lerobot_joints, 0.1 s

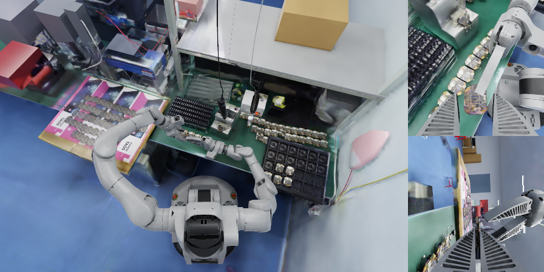R joints -46 -27 -34 -66 -68 54 -19, 540 104 117, 31 95 0, 5 -1 100, 5. L joints -50 46 136 -95 -67 25 -44, 549 132 146, 8 -43 -90, -98 -19 0, 66. Camera -105 -6 1406, 46 0 -89, 0 -100 -1
{"right_j1.pos": -46.2, "right_j2.pos": -27.4, "right_j3.pos": -34.4, "right_j4.pos": -66.4, "right_j5.pos": -67.6, "right_j6.pos": 54.1, "right_j7.pos": -19.1, "right_grip.pos": 4, "left_j1.pos": -50.1, "left_j2.pos": 46.2, "left_j3.pos": 136.2, "left_j4.pos": -94.7, "left_j5.pos": -66.7, "left_j6.pos": 24.8, "left_j7.pos": -44.2, "left_grip.pos": 55}

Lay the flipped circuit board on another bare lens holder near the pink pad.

{"right_j1.pos": -45.5, "right_j2.pos": -25.0, "right_j3.pos": -33.5, "right_j4.pos": -60.0, "right_j5.pos": -48.2, "right_j6.pos": 60.1, "right_j7.pos": -2.8, "right_grip.pos": 0, "left_j1.pos": -50.9, "left_j2.pos": 51.9, "left_j3.pos": 136.4, "left_j4.pos": -97.4, "left_j5.pos": -67.9, "left_j6.pos": 22.7, "left_j7.pos": -42.6, "left_grip.pos": 60}
